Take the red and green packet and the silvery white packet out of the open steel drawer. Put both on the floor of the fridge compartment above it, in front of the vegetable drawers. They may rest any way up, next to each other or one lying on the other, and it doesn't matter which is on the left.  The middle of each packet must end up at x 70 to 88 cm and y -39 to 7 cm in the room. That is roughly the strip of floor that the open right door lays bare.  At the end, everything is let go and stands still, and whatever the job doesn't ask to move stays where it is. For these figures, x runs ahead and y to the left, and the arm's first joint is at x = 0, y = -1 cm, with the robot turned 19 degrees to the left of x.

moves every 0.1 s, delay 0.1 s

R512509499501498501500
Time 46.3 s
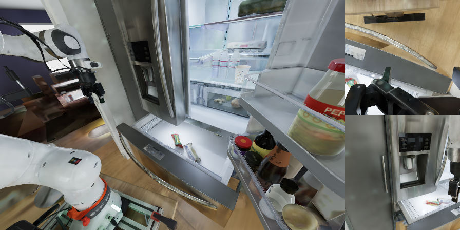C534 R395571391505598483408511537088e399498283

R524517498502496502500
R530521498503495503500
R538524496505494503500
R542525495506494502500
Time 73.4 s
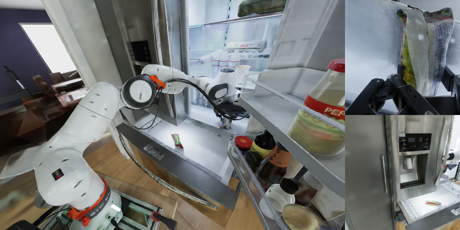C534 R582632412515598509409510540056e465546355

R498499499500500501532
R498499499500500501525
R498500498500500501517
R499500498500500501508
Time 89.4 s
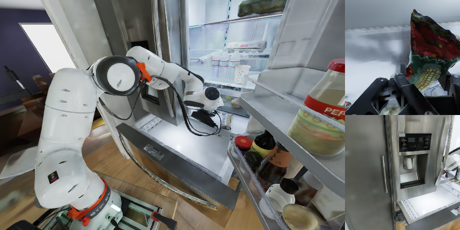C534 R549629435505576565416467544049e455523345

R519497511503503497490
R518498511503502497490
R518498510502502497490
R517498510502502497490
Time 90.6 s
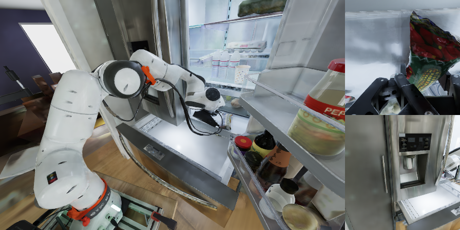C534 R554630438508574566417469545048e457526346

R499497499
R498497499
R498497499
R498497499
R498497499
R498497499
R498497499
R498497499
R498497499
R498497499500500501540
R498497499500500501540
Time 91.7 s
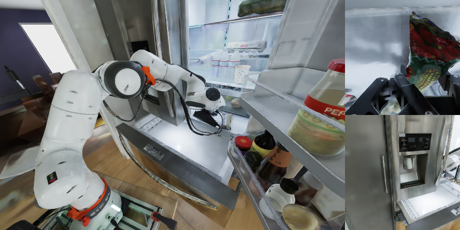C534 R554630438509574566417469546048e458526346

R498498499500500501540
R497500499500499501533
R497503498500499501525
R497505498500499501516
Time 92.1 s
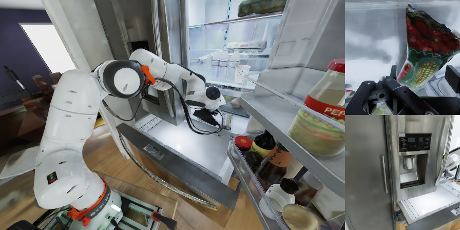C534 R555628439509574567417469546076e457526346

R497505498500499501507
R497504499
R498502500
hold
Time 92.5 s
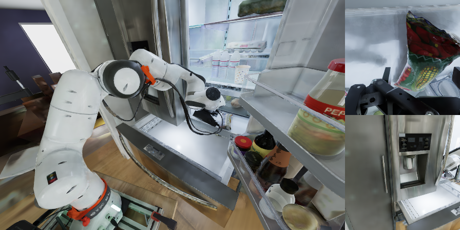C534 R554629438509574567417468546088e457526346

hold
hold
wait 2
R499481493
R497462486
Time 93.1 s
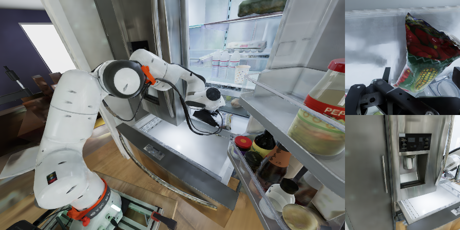C534 R554629438508574567417468546088e457525345

R491443474
R484432463
R474433451
R466438443497501502500
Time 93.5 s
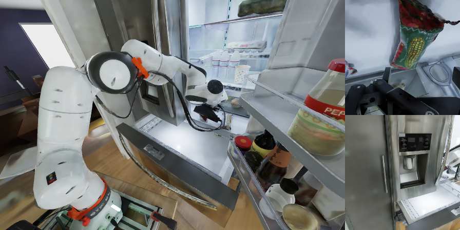C534 R554614434509572569416468544088e453518340

R469460454497501502500
R475480468497501502500
R483496482497501502500
R490504490497501502500
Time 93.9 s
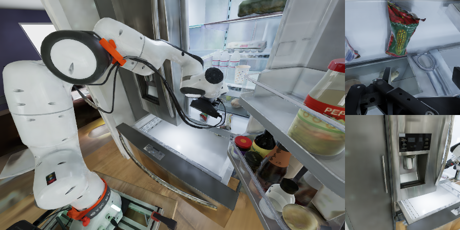C534 R548600423509572569416468544088e444508331

R495506494497501502500
R497503496497501501500
R499500497
R500498499
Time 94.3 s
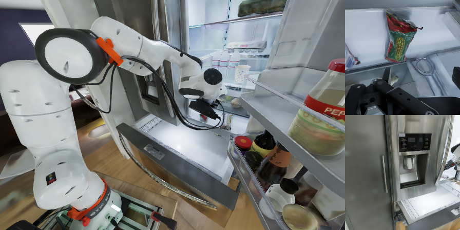C534 R546602421508573567416468544088e443507330

R500498499
hold
hold
hold
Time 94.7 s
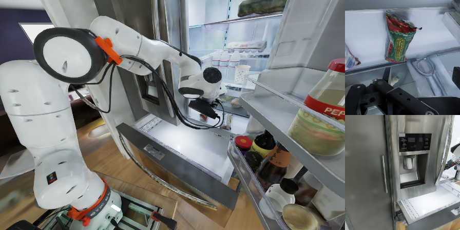C534 R546601421508574567417468545088e443507330

hold
hold
hold
hold
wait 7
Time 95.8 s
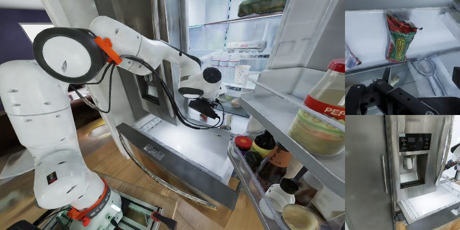C534 R546602420508574567417468546088e443507330

hold
hold
hold
hold
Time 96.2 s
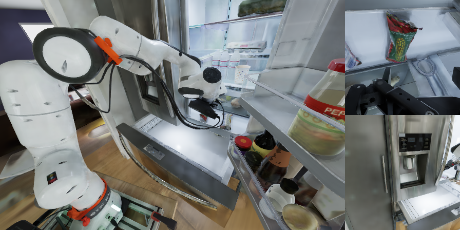C534 R546602420508574567417468546088e443507330

done
